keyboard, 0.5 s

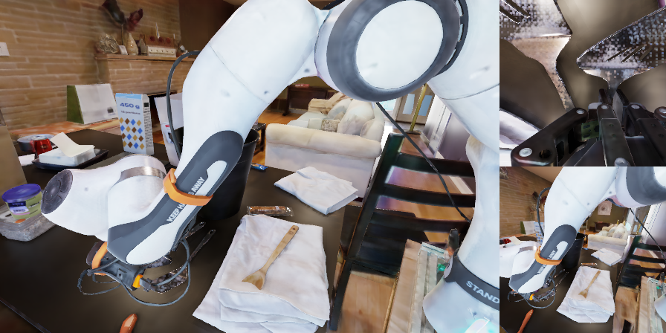R -186 455 506, 28 78 56, -89 -1 45, 11. Camera 487, 2 40 92, 100 -4 0

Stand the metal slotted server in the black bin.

> r4 s1 x11
